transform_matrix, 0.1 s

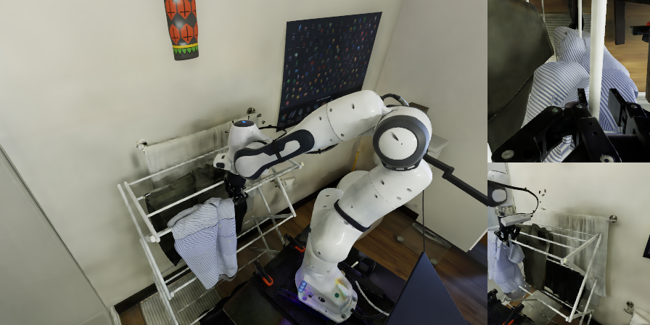R 363 69 225, 3 14 -99, -98 19 -1, 26. Camera -177 556 964, 56 -57 -60, -71 -70 0
matrix: -0.185 -0.982 0.033 0.363 -0.972 0.188 0.141 0.069 -0.145 -0.006 -0.989 0.225; gripper: 0.026

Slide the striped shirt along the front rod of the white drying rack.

matrix: -0.187 -0.982 0.025 0.362 -0.972 0.189 0.141 0.070 -0.143 0.002 -0.990 0.225
